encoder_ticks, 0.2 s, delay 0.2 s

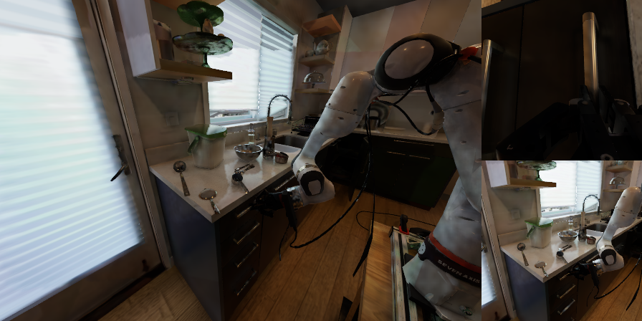R joints -8 28 7 -138 139 122 -70, 576 121 -75, 76 56 -34, 41 -1 91, 15. Camera 234 582 377, 62 -69 -37, -74 -67 1
1958,2362,2131,472,3630,3436,1254,15

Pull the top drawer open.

1960,2309,2138,417,3617,3480,1300,0
